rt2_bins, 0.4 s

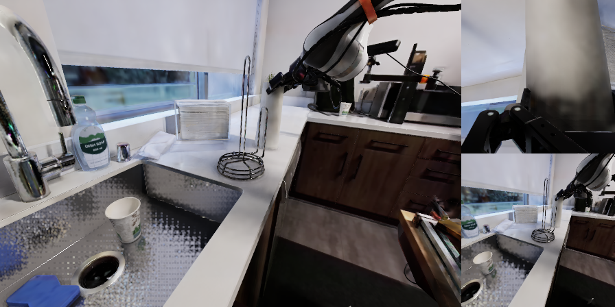R 638 -309 243, 70 -33 -63, 44 90 2, 80. Camera 421 481 299, 42 -82 -39, -88 -47 4

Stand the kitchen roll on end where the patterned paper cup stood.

0 128 128 129 127 127 128 0
